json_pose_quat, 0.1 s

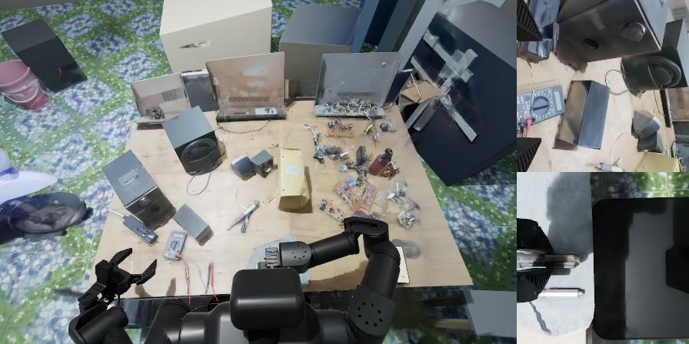R 177 -33 40, -5 0 -100, 0 100 0, 20. L 272 444 156, 75 -33 -58, -41 -91 -1, 108. Camera 43 11 1182, 49 -2 -87, -4 -100 0
{"right": {"position": [0.177, -0.033, 0.040], "rotation": [0.026, -0.001, -1.000, 0.001], "gripper": 0.020}, "left": {"position": [0.272, 0.444, 0.156], "rotation": [0.090, 0.868, -0.189, 0.451], "gripper": 0.108}}

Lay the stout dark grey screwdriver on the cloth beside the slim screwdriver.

{"right": {"position": [0.177, -0.033, 0.025], "rotation": [0.027, -0.004, -1.000, 0.001], "gripper": 0.007}}
